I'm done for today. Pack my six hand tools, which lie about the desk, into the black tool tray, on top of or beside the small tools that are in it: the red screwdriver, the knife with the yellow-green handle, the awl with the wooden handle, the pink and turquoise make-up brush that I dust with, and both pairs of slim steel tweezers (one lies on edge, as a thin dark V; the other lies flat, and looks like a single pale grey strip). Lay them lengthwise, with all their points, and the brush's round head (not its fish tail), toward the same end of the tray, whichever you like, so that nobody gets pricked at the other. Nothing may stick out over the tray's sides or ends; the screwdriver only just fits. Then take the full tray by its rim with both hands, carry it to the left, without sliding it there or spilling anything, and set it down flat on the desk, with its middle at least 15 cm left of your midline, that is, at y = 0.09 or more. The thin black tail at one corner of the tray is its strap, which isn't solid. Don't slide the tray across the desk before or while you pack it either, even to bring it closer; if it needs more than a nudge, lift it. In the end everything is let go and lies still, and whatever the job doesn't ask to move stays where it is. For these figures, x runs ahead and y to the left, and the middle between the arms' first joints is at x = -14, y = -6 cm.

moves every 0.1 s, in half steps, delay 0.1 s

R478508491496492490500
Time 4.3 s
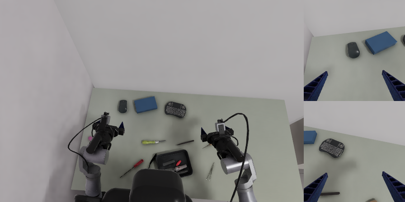C565 R586781341483557580598498522103e608754224 L452784350517558580598499480103e435779243

R456516481493486481500
R424522470487474470490
R407528463484466464490
R394530459483458462487
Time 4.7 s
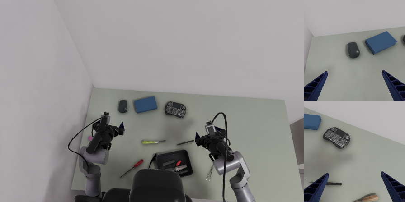C565 R576786336484566573592484535097e609753229 L452784350517558580598499480103e435779243

R391534455481456461492
R389534456482452463489
R387534456480450465492
R389534456481450469489
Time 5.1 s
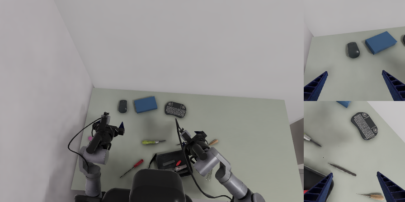C565 R557792328483579559573469561084e608752242 L452784350517558580598499480103e435779243

R389532458481448471492
R393536457481446473489
R391536457482446475492e435482598
R395538455480446477489e435472594
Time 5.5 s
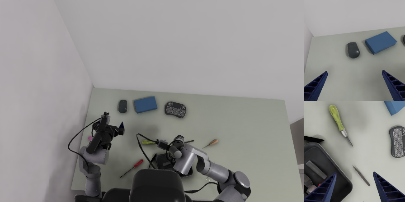C565 R534800318483590540536468587070e596755262 L452784350517558580598499480103e435779243

R400536458480444479492
R400536458481444483489
R398536458482444487493e415474561
R400536458480444491489e416468557
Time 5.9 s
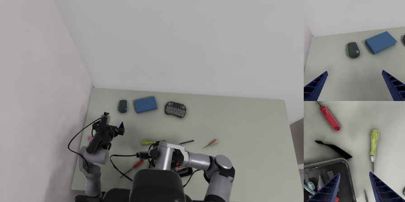C565 R509809306484597516488482598055e577751280 L452784350517558580598499480103e435779243

R405536463482444491492
R413532466483452495491
R424528470484458499495
R444522479488470500494e444476518
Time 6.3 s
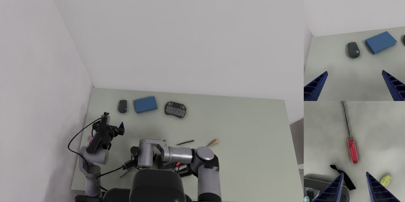C565 R489815298485599496450496586042e560747287 L452784350517558580598499480103e435779243

R457518483492478499500e456474516
R479510497498488498500
R494504501
hold
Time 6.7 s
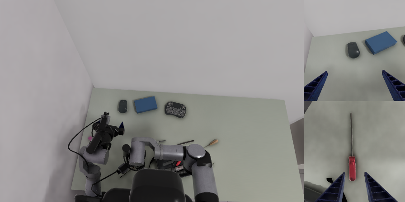C565 R481818295486598489439500579038e552745289 L452784350517558580598499480103e435779243

hold
hold
R508522501
R516546497
R517556495
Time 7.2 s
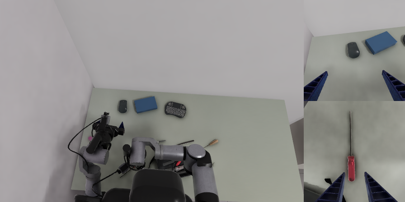C565 R481819295486598490438500579038e553745289 L452784350517558580598499480103e435779243

R511554494
R506544497
R503534495
R502518498500500500462e498498502
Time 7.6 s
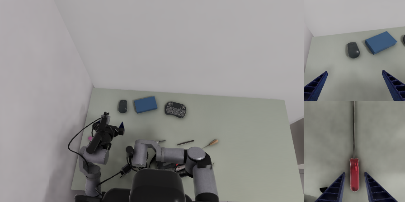C565 R484831295486598489439500579038e554749287 L452784350517558580598499480103e435779243

R501506496500500500462e499494504
R500500502500500500476
R498498500500500500484
R498498500500500500484
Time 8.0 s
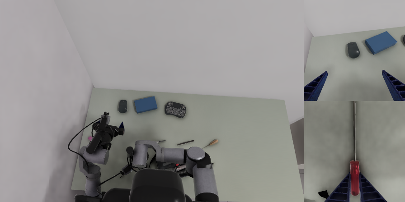C565 R484832294486598489439500579016e554749287 L452784350517558580598499480103e435779243

R498498500500500500484
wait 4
R500476500500502500490
R502450500
R511440504499534494490
R523442506496564488490
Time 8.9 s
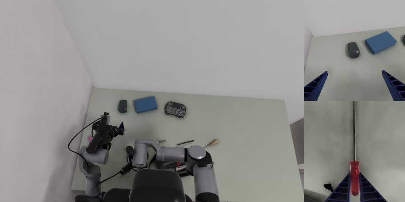C565 R485826294487599489444502583016e555747288 L452784350517558580598499480103e435779243

R530466507494580487490
R534486508495590485490
R539498504495592485490e512496502
R537498504496592487490e517490505
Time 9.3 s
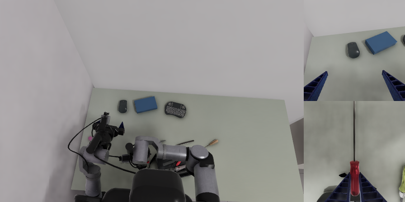C565 R491820296492599492495507600016e556746288 L452784350517558580598499480103e435779243

R540498509500592486490
R538498508500594486490
R539498504500592488490
R539498506502594488490e529490503
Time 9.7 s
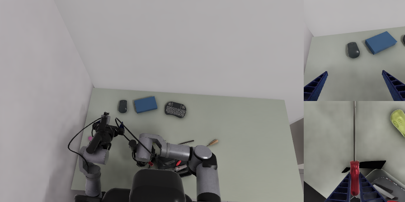C565 R500819298499600495569504572016e560746288 L452784350517558580598499480103e435779243

R537498506504594489490e532484507
R540496509508590488490
R539498504509590490490
R537498504509592490490
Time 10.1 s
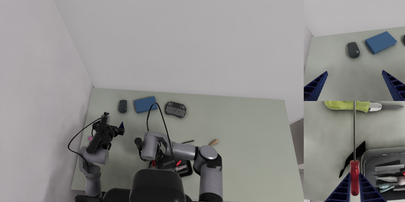C565 R509818299505600498600495508016e565745288 L452784350517558580598499480103e435779243

R537498504509594492490e534494496
R537498504511594494490e538488498
R542498507513590492490
R539498502513590494490
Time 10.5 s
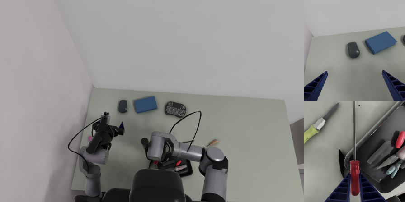C565 R517818301511599501579492439016e572746286 L452784350517558580598499480103e435779243

R533498503513580496490
R529498501513568496490e526490498
R522498500510552496490e521478507
R519498503508538497490
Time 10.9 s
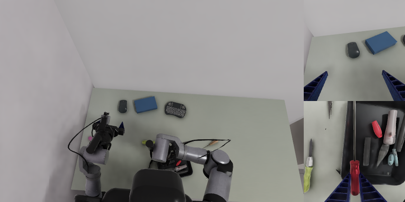C565 R523817301516599503532498405016e577747284 L452784350517558580598499480103e435779243

R508500499504520499490
R504502497
hold
hold
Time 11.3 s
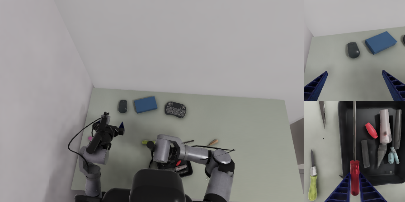C565 R525817302517598503520500402016e579746284 L452784350517558580598499480103e435779243

R502520498
R505538495
R507546493
R503544495e501492506
R501536496e500484510
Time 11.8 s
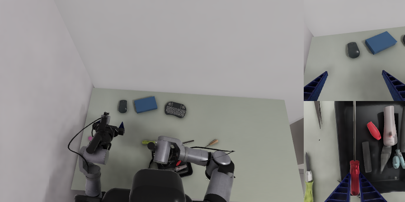C565 R525822302517599504520500402016e579748282 L452784350517558580598499480103e435779243

R506526501
R504514499
R502504498
hold
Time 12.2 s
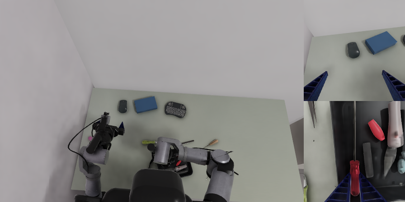C565 R525828301517599504520500402016e579746283 L452784350517558580598499480103e435779243

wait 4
R500502498500500500514
R500502500500500500508
R500500500500500500505
hold
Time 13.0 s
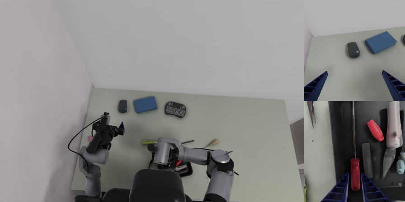C565 R526828301517598503520500402025e579746283 L452784350517558580598499480103e435779243

hold
hold
R500480500
R500458502
R520446523501498504500
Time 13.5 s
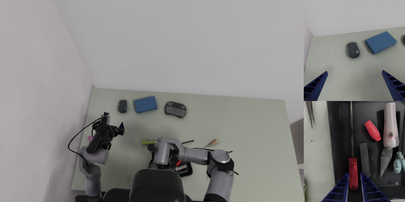C565 R526827300517598503520499402024e579746283 L452784350517558580598499480103e435779243

R539446540501498508500
R563470558500498510500e564448493
R574494567498494512500e564456483
R589506570500498510500
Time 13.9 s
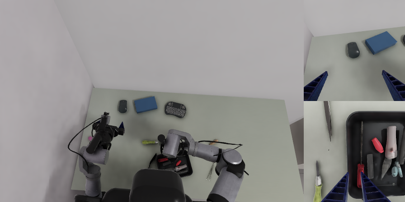C565 R532818307511599502523499403024e588738283 L452784350517558580598499480103e435779243

R582508565498500511500
R570508557498498511500
R562506552499500508500
R549506538499500506500
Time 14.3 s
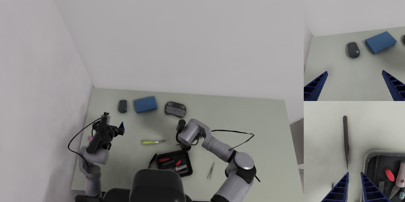C565 R550820321503600500528500404024e597733279 L452784350517558580598499480103e435779243

R538504530499500506500
R521502517
R510500509
hold
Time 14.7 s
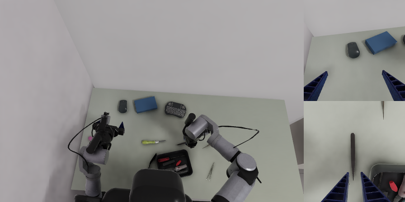C565 R557821326500600500528500404024e599733278 L452784350517558580598499480103e435779243

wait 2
R498516502
R501532504500502500500
R502540502
R504538501
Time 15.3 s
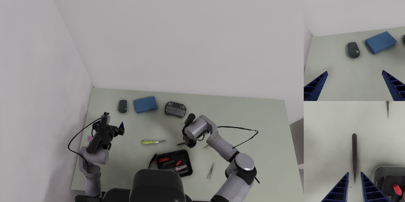C565 R556825327499600500527500404024e597735278 L452784350517558580598499480103e435779243

R502534500
R504530497
R502522498
R502518498
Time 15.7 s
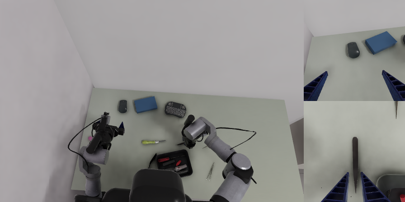C565 R557831327499600500527500404024e595738278 L452784350517558580598499480103e435779243

R502510500500502498476
R504504497500502498476
R502502498500500500489
R502502498500500500492
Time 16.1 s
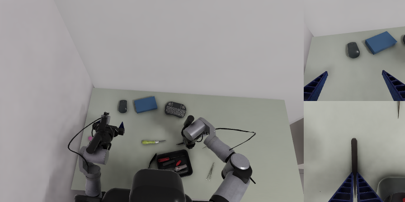C565 R557832327500600500526500403008e595738278 L452784350517558580598499480103e435779243

R502502498500500500492
R502502498500500500492
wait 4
R500476498
R500450498500498498492
R489434498502464500492
R481432493502434502492
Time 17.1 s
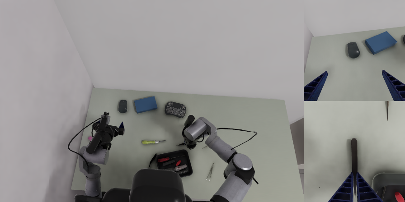C565 R558829325501600499526499404008e597737278 L452784350517558580598499480103e435779243

R479458483502418502492
R478484479502408502492
R477494473500404500492
R478492475500404500492e491504506
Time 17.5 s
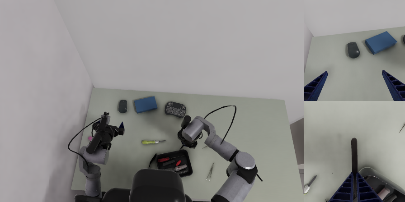C565 R554821321500600500581500442008e598732279 L452784350517558580598499480103e435779243

R475492474500404500492e492506503
R473492474500406502492
R475494474500404502492
R478492475502404500492
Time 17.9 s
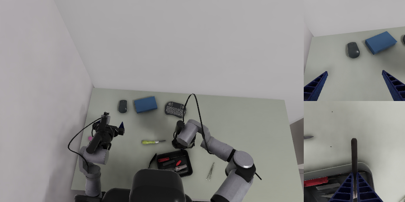C565 R550820315500600499599500511008e596732280 L452784350517558580598499480103e435779243

R478492475502404500492
R478492475500404500492
R480494475500406500492e496502503
R478494475502406500492e498506500
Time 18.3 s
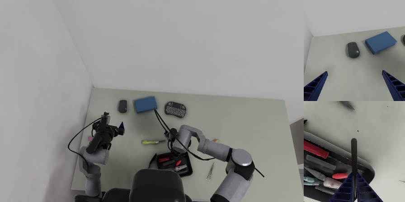C565 R546819310500600499567500574008e596730282 L452784350517558580598499480103e435779243

R477494473500412502492
R480494475500418502492
R483500483502428500492
R485506482500436500492
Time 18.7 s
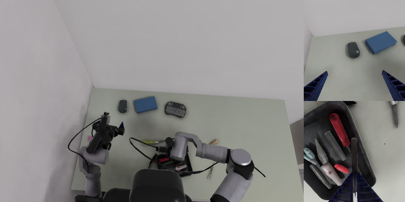C565 R542819305500600500510500599008e595731282 L452784350517558580598499480103e435779243

R488524488500456500492
R491540495502474500492
R495540497500486500492
R500532498
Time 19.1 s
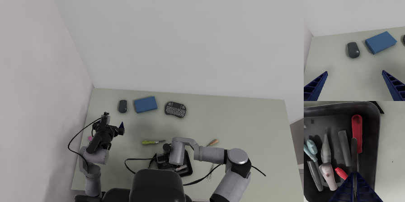C565 R540824303500600500482500598008e594732282 L452784350517558580598499480103e435779243

R500516502e499516494
Re501510494
R499498504
R499498504
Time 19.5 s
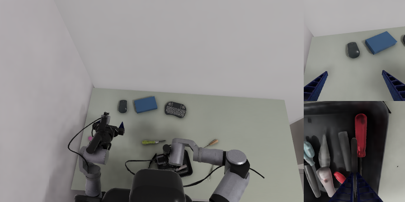C565 R540828302500600500480500598008e594735281 L452784350517558580598499480103e435779243

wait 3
R498498502500500500514
R498498502500500500510
R500498502500500500507
hold
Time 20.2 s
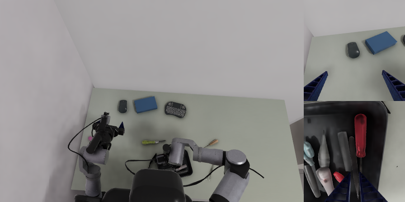C565 R540828302500600500480500598017e593735281 L452784350517558580598499480103e435779243

hold
hold
R502476500500502500500
R504450499500504500500
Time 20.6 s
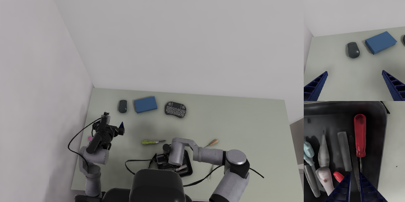C565 R540827302501600499480501598017e594734281 L452784350517558580598499480103e435779243

R527448493502536502500
R556458484502568502500
R577482475498584500500
R581500472498592500500
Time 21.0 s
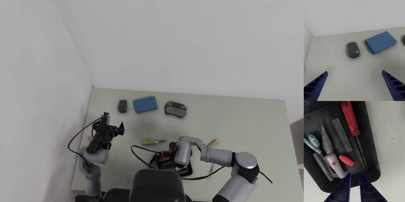C565 R547818301500600500507500600017e600729278 L452784350517558580598499480103e435779243

R584508470500596500505e557498430
R582506470500594502505e554494426
R582508472498594502500
R585508474498596500500
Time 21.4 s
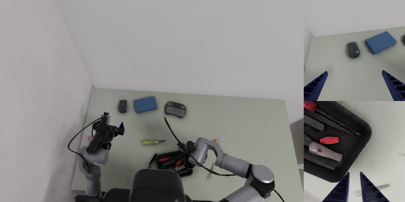C565 R566818295500600500577500564022e613726263 L452784350517558580598499480103e435779243

R587508473500594500500
R587506473500594500500
R577506475498584500505
R568506480498572500505
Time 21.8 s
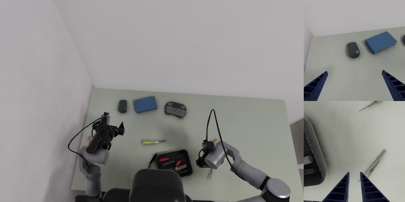C565 R582819291500600500600500507022e620720251 L452784350517558580598499480103e435779243

R552506483500556500500
R542506487500544498500e508490472
R521504490498522500500e503502483
R507502495
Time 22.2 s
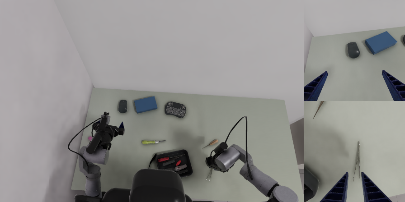C565 R594820288500600500593500463026e623715244 L452784350517558580598499480103e435779243

hold
hold
hold
R504518497500504500500
R506534497500506500500
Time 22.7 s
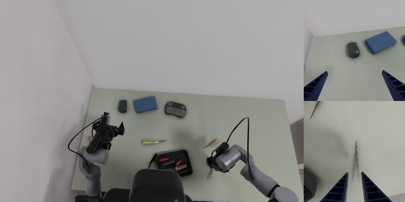C565 R594821288500600500592500461026e623715244 L452784350517558580598499480103e435779243

R505540493
R505540495498504500500
R503534495
R501530496
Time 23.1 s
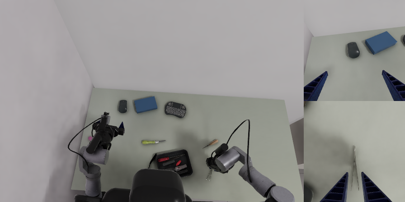C565 R595828287500600500591500458026e622720244 L452784350517558580598499480103e435779243

R499524496
R499518496
R500510498500500500473
R500506498500500500473
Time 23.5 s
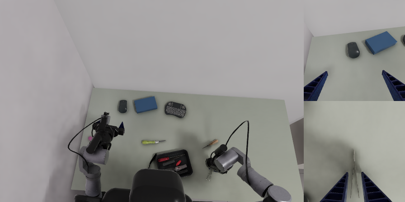C565 R596832287500600500591500458020e622723244 L452784350517558580598499480103e435779243

R498502498500500500486
R497502496
R497502496
R497502496
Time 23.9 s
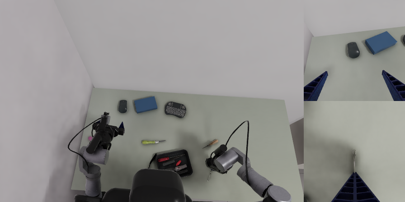C565 R596832287500600500591500458001e622723244 L452784350517558580598499480103e435779243

R497502496
R497502496
R497502496
R497502496
R497502496
R497502496
R497502496
R497502496
R497502496
R497502496
R497502496
R497502496
hold
R497478496
R498454498
R476438512502472500499
R449436525502444500499
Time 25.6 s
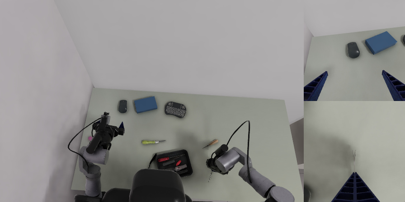C565 R595827286500600499592500461001e622720245 L452784350517558580598499480103e435779243

R424458531502422502499
R415480535502410502499
R410492529502408500499
R412492531502408500499
